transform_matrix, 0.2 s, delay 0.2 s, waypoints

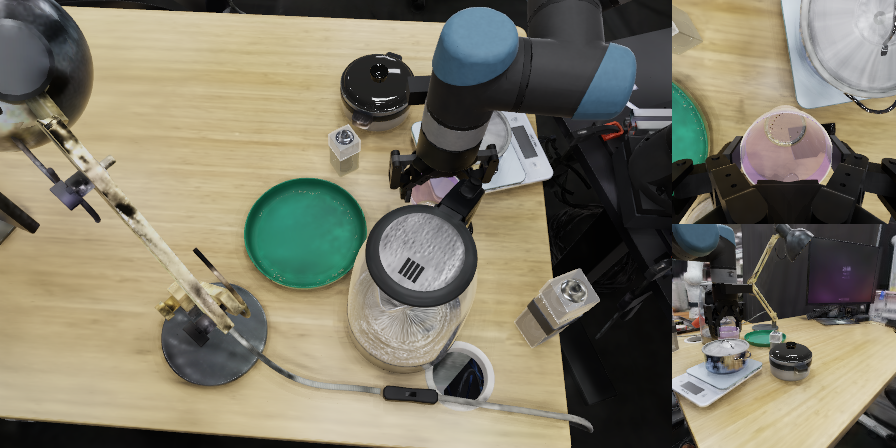R 402 107 87, -1 0 -100, -99 -13 1, 71. Camera 509 521 789, 4 -45 -89, -100 -7 -1
matrix: 0.133 -0.991 -0.007 0.402 -0.991 -0.133 0.004 0.107 -0.005 0.006 -1.000 0.087; gripper: 0.071

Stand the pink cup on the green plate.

matrix: 0.131 -0.991 -0.004 0.410 -0.991 -0.131 0.003 0.108 -0.004 0.004 -1.000 0.119; gripper: 0.031
